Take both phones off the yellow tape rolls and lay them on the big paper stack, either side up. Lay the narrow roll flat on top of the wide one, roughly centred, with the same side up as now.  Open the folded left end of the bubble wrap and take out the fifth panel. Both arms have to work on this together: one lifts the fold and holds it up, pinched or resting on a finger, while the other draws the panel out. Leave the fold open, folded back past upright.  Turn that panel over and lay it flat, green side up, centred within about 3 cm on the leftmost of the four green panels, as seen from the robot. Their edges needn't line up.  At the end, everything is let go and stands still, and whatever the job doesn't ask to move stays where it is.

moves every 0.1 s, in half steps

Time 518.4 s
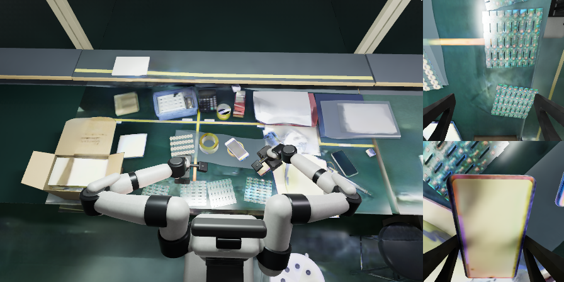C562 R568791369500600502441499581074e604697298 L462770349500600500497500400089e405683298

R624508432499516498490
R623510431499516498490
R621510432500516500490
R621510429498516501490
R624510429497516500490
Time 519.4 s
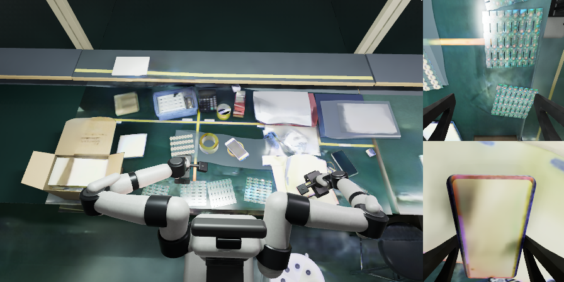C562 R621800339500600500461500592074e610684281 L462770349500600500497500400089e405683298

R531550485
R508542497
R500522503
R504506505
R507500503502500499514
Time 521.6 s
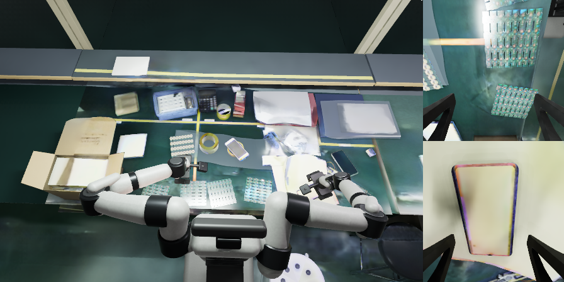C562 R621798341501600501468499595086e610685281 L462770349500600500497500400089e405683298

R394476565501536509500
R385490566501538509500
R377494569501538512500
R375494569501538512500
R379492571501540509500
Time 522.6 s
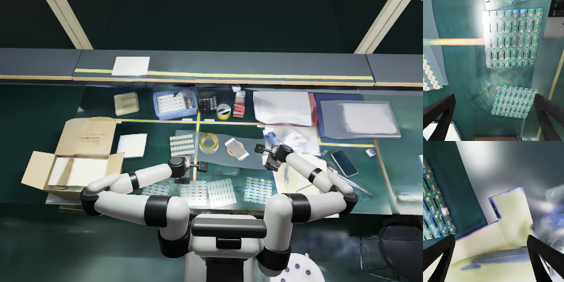C562 R568792376493599509542495590086e600702303 L462770349500600500497500400089e405683298

R376492571503540510500
R375498566500540510500
R370498562499538513500
R368496564499538513500
R380510555498532511500
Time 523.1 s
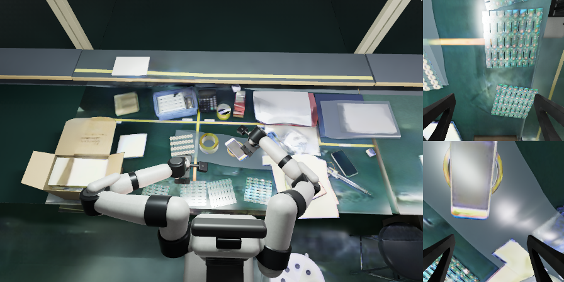C562 R543790394492599514573496568086e581720319 L462770349500600500497500400089e405683298

R385522549500524510500
R416532531500512507500
R443534517e449502522
R474522509e478490514
R487506502
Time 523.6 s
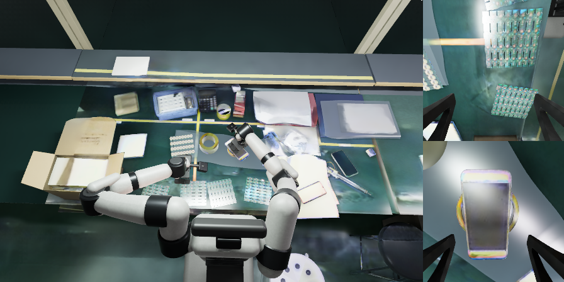C562 R531798399491599514579499561086e566726325 L462770349500600500497500400089e405683298

R486494505
R485494506
R487496502
R485496503
R491498501
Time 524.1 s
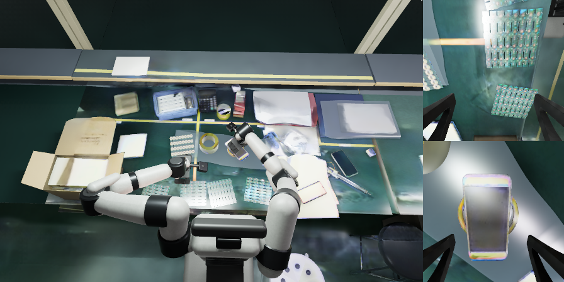C562 R530797400491598515579498561086e566726325 L462770349500600500497500400089e405683298

R493498500
hold
hold
R494516502
R490532503
R491528501
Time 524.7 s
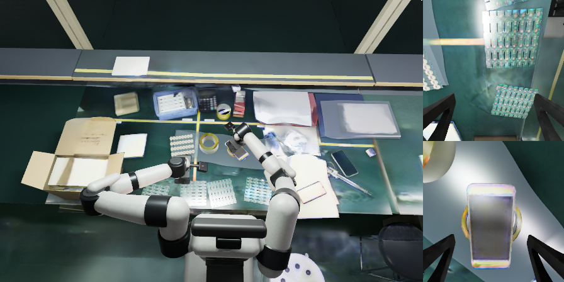C562 R527799401489598515579499562086e564726326 L462770349500600500497500400089e405683298

R499528496
R500526497
R502528496e491496504
R502526496e492494506
R503518498
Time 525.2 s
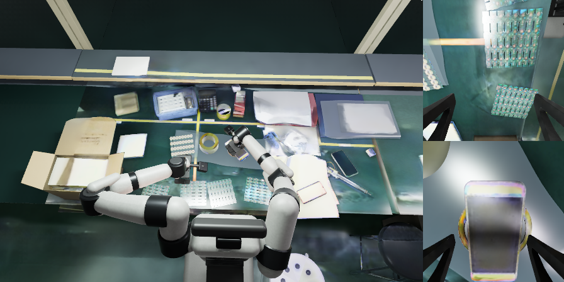C562 R527805400489598514579500562086e562726326 L462770349500600500497500400089e405683298

R501506504
R501508502
R504512499
R504514499
R503514498
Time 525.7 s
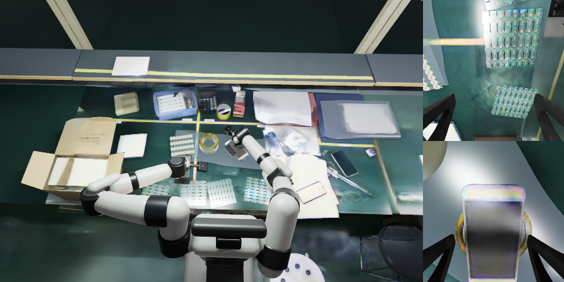C562 R527806401489598515579500562086e561726326 L462770349500600500497500400089e405683298

R503510498
R503508498
R505508496
R503506498499500498460
R503506498499500498460
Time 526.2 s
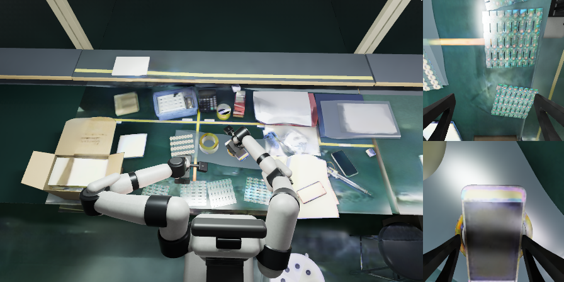C562 R527807401489598515579499562069e561726326 L462770349500600500497500400089e405683298

R503506498499500498460
R503504498499500498460
R503504498499500498460
R503504498499500498460
R503504498
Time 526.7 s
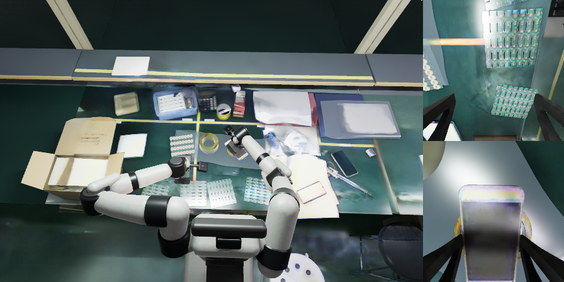C562 R527807401489598515579499562066e562726326 L462770349500600500497500400089e405683298

R503504498
R503504498
R503504498
R503504498
R503504498
R502504496
R502504496
R505478496
R506452495500498500490
R548448480500480500490
R588450471503462500490
R630468458502454499490
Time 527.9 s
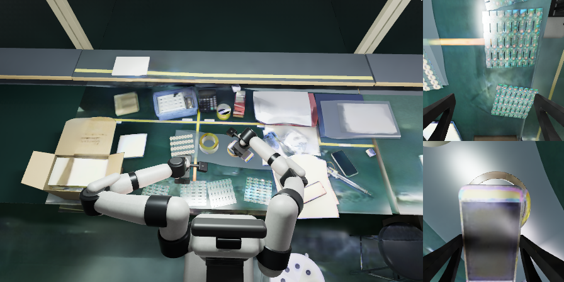C562 R535801394485598511564501576066e575719322 L462770349500600500497500400089e405683298

R646476456502452496490
R641476457502448496490
R633472458503448498490
R633472458503448498490
R631476452503448498490
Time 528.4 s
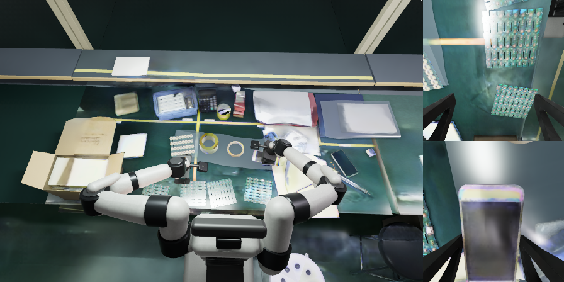C562 R567798381482598504520500598066e597701308 L462770349500600500497500400089e405683298

R628478449502448499490
R631480449502450499490
R634484450500450497490
R634484450502452496490
R616496455502458499490
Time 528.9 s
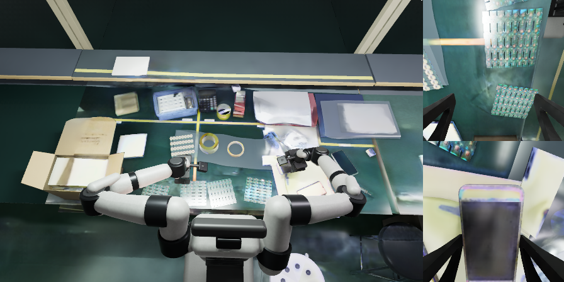C562 R597795367483598495472500596066e604694298 L462770349500600500497500400089e405683298

R602508460503466500490
R576532469500482500490
R552548480
R516546495
R494536505504498505490
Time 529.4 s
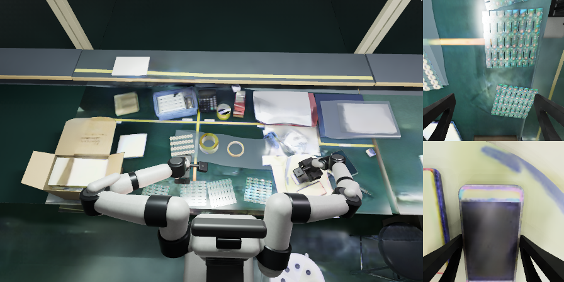C562 R615804359485599492461502592067e604700298 L462770349500600500497500400089e405683298

R491514511
R489506513
R490504510504500502521
R489504508504500502521
R489504508503500500519
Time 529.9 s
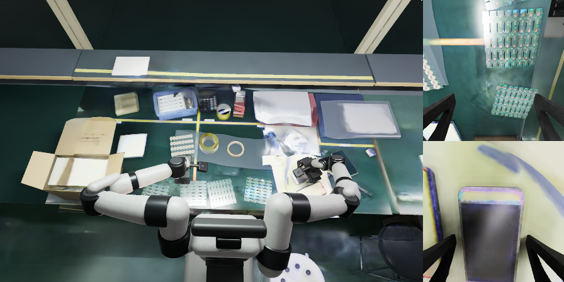C562 R614805360484599493461500592084e604702299 L462770349500600500497500400089e405683298

R495498511
R494496509
R495498506
R498498504
hold
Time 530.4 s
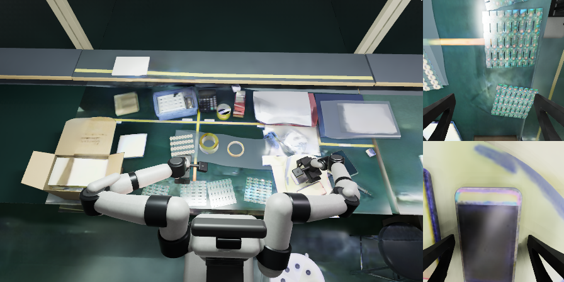C562 R614805360485599494461500592086e604701299 L462770349500600500497500400089e405683298

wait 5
R500476500
R498452501
R465446516502502499460
R434454528501504494460
R390474536502500496468
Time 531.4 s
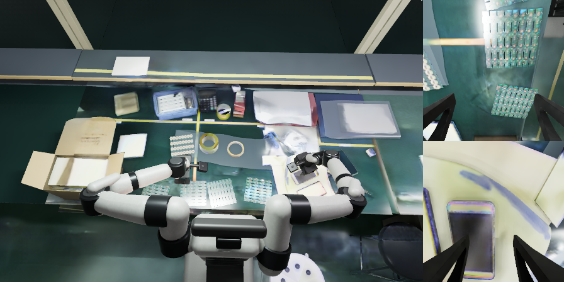C562 R604796365487599495461499592046e605694297 L462770349500600500497500400089e405683298

R381486540502498496488
R382490541501498494500
R375492542502498496500
R372492541502498496500
R373492540501498494500
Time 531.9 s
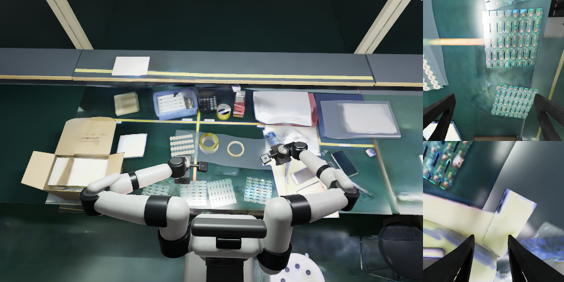C562 R574794376493600498462499592039e600695304 L462770349500600500497500400089e405683298

R373492540501498494500
R372492541501498494500
R372494538501496494500
R372496538501496494500
R385508536502498496500
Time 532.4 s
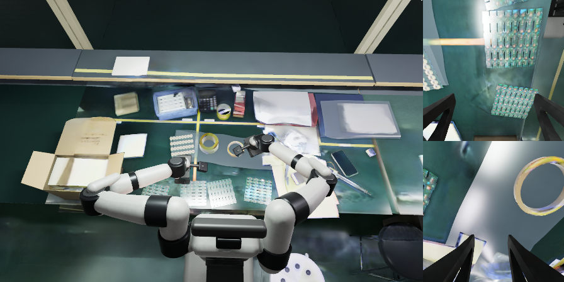C562 R543792387498600501461498592039e588702317 L462770349500600500497500400089e405683298

R399520534500498497500
R434534521
R455542510
R484528502
R497510500
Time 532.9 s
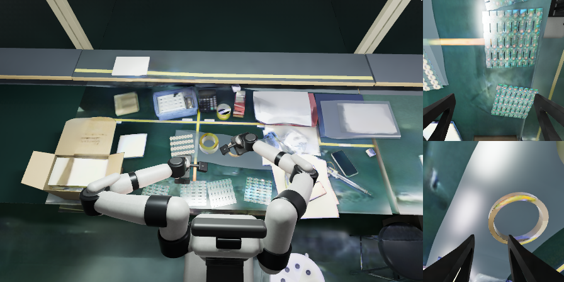C562 R530798391499600501460499592039e578708323 L462770349500600500497500400089e405683298

hold
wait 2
R507518503
R511534505
R510542500
R503540493
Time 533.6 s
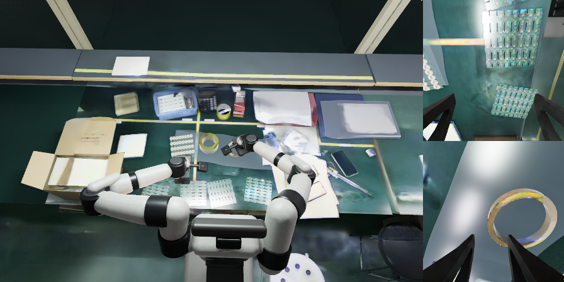C562 R532803392500600501461499592039e576711324 L462770349500600500497500400089e405683298

R496530498
R498522501
R500516500
R499516498
R499514498
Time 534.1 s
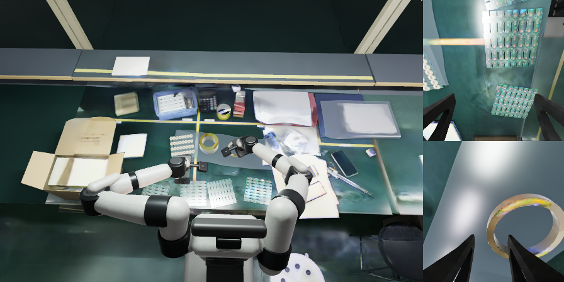C562 R532807392500600501460499592039e575714324 L462770349500600500497500400089e405683298

R499514498
R499514498
R499516498
R499512498
R499506498500500500461
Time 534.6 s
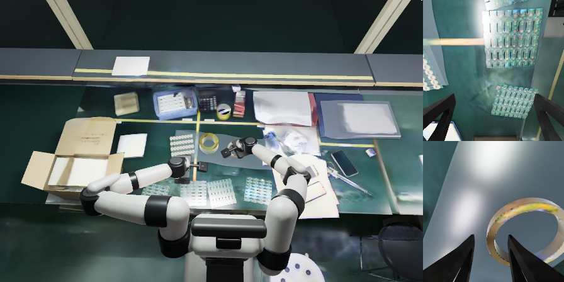C562 R532810392500600501460499592032e574715324 L462770349500600500497500400089e405683298

R499502498500500500461
R499502498500500500476
R499502498500500500491
R500502500500500500492
R499502498500500500492
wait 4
R504476499
R506452498
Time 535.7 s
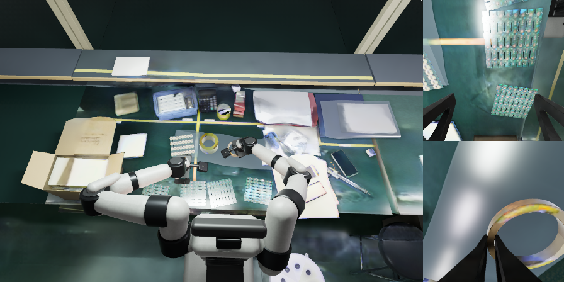C562 R532808392499600501461499592009e574714324 L462770349500600500497500400089e405683298

R507418500
R508398504
R459424512
R413462516
R364490510
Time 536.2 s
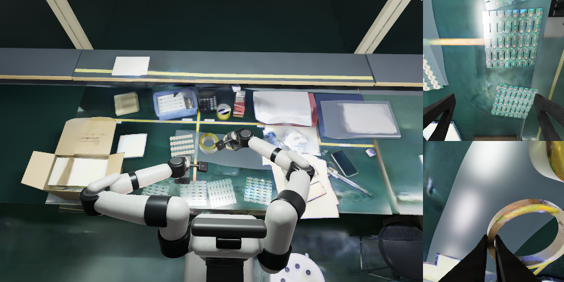C562 R521792395500600502462498592009e572707326 L462770349500600500497500400089e405683298

R358494512
R375496512
R384496510
R418504510
R448516503
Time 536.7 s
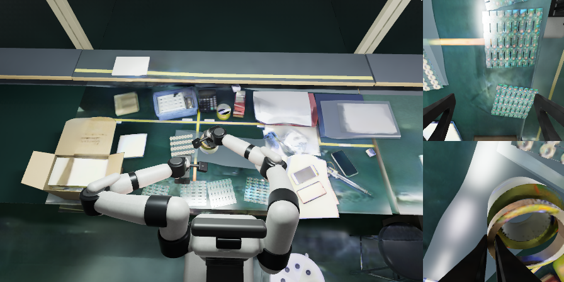C562 R494792397499600502460498592009e552710332 L462770349500600500497500400089e405683298

R483518500
R499508498
R501498504
R500496503
R500496503
R500496503
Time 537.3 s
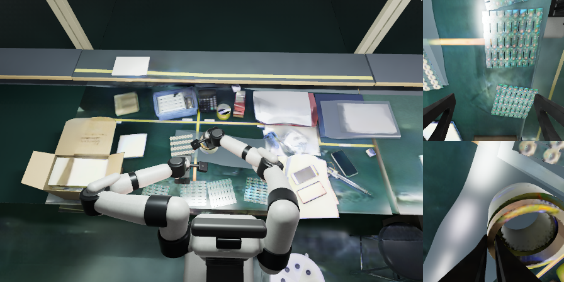C562 R493795397500600500461500592009e549712332 L462770349500600500497500400089e405683298

hold
hold
hold
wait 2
R501508502
R501516504
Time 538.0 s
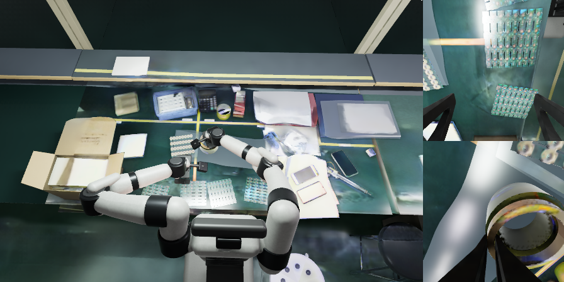C562 R494795398499600501460499592009e549712333 L462770349500600500497500400089e405683298

R502520503
R498518497
R495512496
R497506500
R499504498500500500524
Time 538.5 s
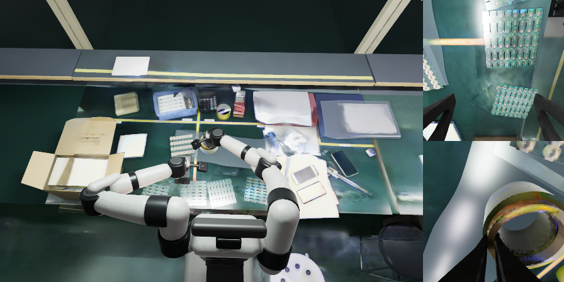C562 R494797398500600501460499592011e547713332 L462770349500600500497500400089e405683298

R499504498500500500524
R499504498500500500519
R499504498
hold
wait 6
R502474499
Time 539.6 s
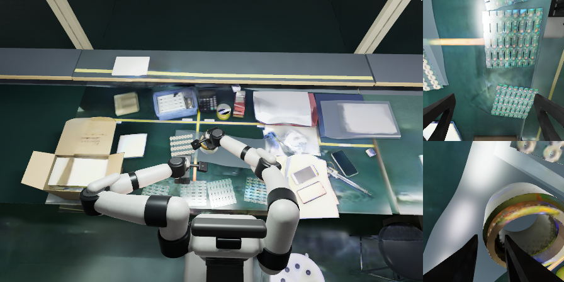C562 R494797398499600501461499592031e549713332 L462770349500600500497500400089e405683298

R500450497
R511446475520494510500
R514470472521494512500
R537490449525492514500 Le508480504
R550498439541494522500 Le511478505
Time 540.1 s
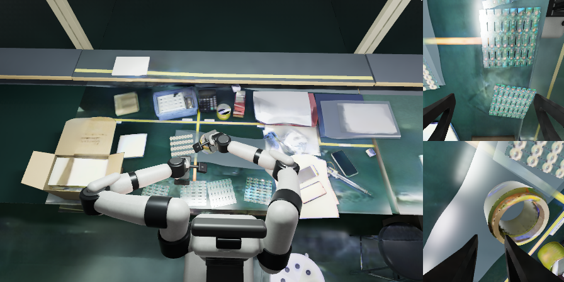C562 R494786393487597522457474586031e566710328 L461771348500600498498498400089e406683298

R541502413548486529500 L501494509
R547526409546488529476 L509504526512494499460
R554534411547488528476 L510520535519484499460
R550546409546488526487 L517534554530472498470
R541556403542488527500e555544416 L523544562535466497491e517576544
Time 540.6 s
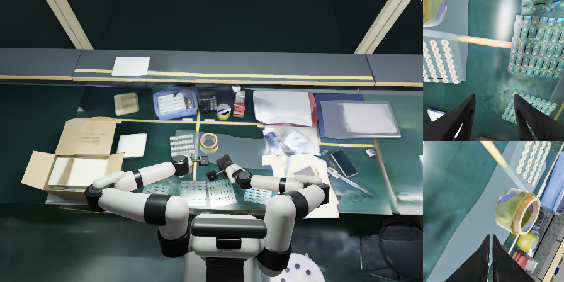C562 R503791372458569559460428556003e589715310 L464772361500598520511520403044e407691302

R530546422531490522500e535540435 L527552564535464497500e525600544
R523538436521492515500 L526552570538462497500
R510518470510496507500 L527552572539462496500
R509508491 L532564558534464495500
R505502496 L535566559534464495500
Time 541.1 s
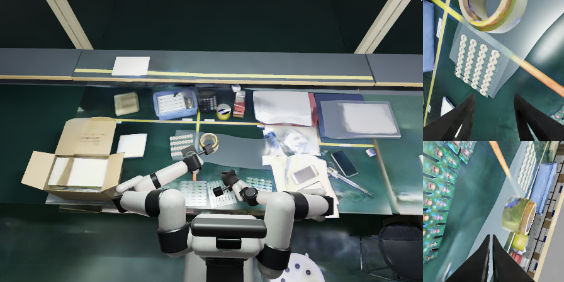C562 R505797362449556565465417544003e593721301 L468783382490583554544553427044e416723307

R503500498 L538558569538464495500
R503500498 L532568558529472496500
R503502498 L533578545522482496500
R504502499 L524562530510494497500
L516548515e536530491
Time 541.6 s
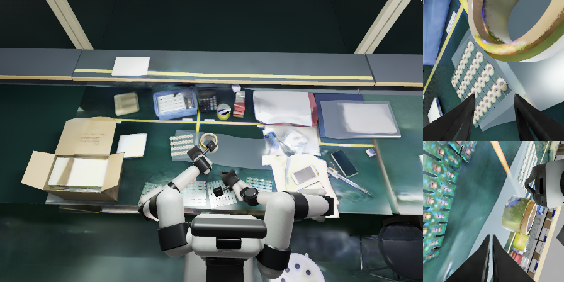C562 R506797361449556565465417544003e594721301 L470799394478571567558564450044e433745304

Re504506492 L515518511e521518495
Re504506492 L520508503
L523504498
R495500496 L520502500
R496498498 L520502500
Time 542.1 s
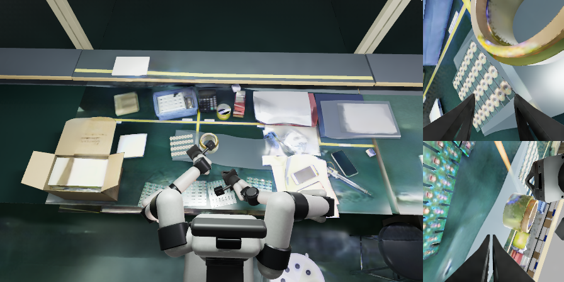C562 R507797362450557565465418544003e594722300 L470800395478571567558565451044e434748302

R496498498 L520502500
L514498502
L506494505
L504498502
hold
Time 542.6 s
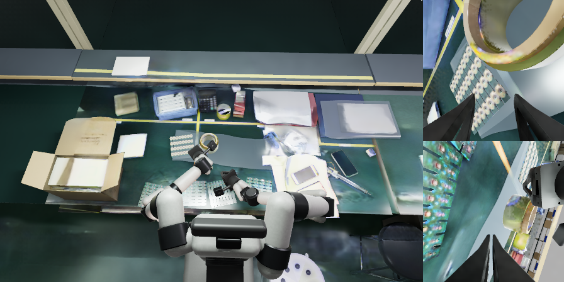C562 R506797362449557565465418545003e594722300 L472800395479571567557564449044e435747303

hold
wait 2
L504514502
L508530504
L508532501
L506526501e527526483
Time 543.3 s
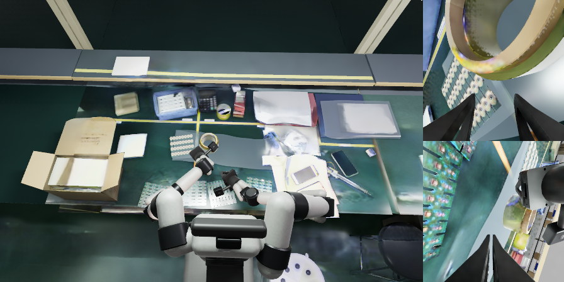C562 R506797362449557565465418545003e594722300 L473805396480571567557564449044e437749304

L503520500e525528477
L503522493
L502512496
L494502502
L496502501
L494502499
L494502499
L494502499
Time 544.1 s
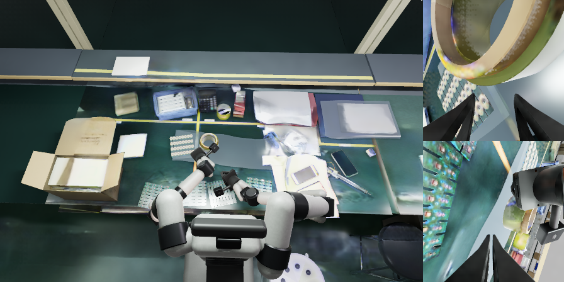C562 R506797362449557565465418545003e594722300 L474808396480571568557564449044e440752301

L494502499
L497502500
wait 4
L499506498
L499508498
L499508498
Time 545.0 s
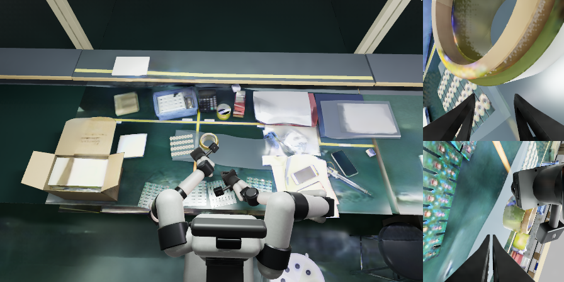C562 R506797362449557565465418545003e594722300 L474808396480571568557565450044e441752301

L499508498e507508493
L499506498e507508493
L501508494
L501506494
L503506493
L503506493
L503506493
L502506496
L500504497
L500504497
L500504497
L500504497
L500504497
L500504497
L490500497
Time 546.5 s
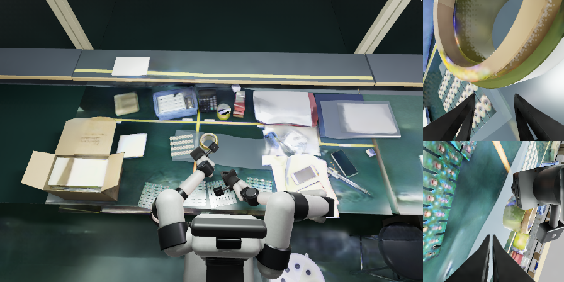C562 R506797362449557565465418545003e594722300 L474808397480570568557565450044e441753300

L480498500
L470496500
L464496501e488502487
L466488505499492498500e495504489
L474480504498488497500
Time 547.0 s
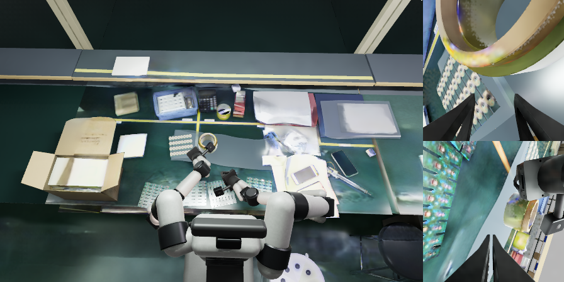C562 R506797362449557565465418545003e594722300 L469808396481573566559562449044e439753298

L483472510492480489500
L491464519491474481500
L497460527493470480500
L502458530495468479500
R482504513 L505460534496466481500
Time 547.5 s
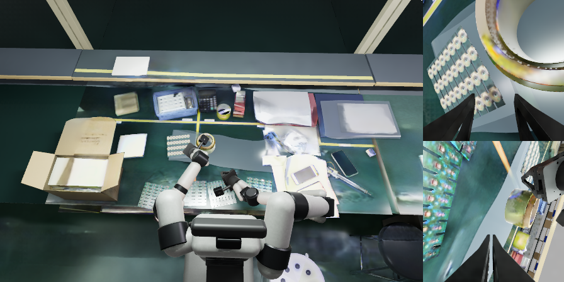C562 R506797362449557565465418545003e593722301 L464804397477582552579547461044e446755301

R464508526 L505466534496466481500
R442508540 L506468532497468482500
R439510542 L503466535498470487500
R451508531 L507468530499480491500
R449508532 L506470535499480491500
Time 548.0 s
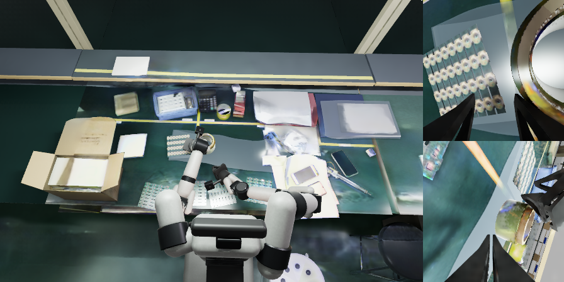C562 R494799370449557565465418545003e585729306 L464802402477589540592534479044e459753309

R447514539 L500472544499476491500
R450508534 L503470545501482494500
R445504530 L510468552503488498500
R445510530 L504474556502490499500
R450508529 L506472555504492499500
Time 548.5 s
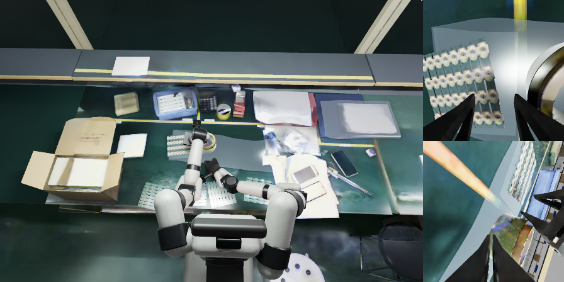C562 R483801379450557565465418545003e575735310 L464802410477592532596527490044e468746319

R456502522e465522506 L508470556507498503500
R468506514e472518503 L508476551507502507500
R475508510 L504478546507502507500e524464530
R480508507 L504478539508502504500e524472522
R489502505 L510478535507504503500
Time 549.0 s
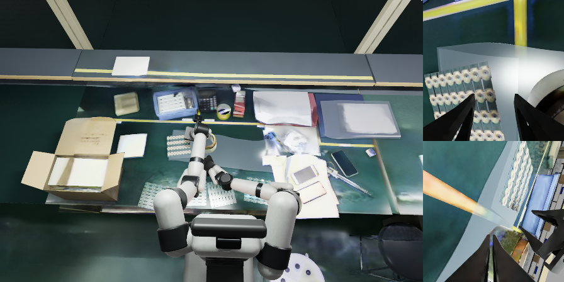C562 R477802383449557565465418545003e569738312 L465802417475591534595530490044e472739325

R494500502 L508478531508504504500
L506480528508502504500
L502482526506502505500
L502484523506502505500
L503480525506502505500
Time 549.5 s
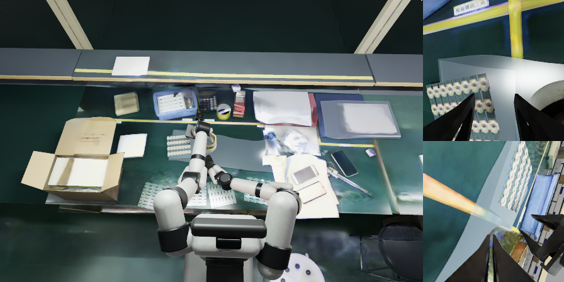C562 R477802383449556565465417545003e569738312 L466802421474589536594532488044e473735328

L502480523506502505500
L504482519505502504500
L503480518505502504500
L502480516
L502480516
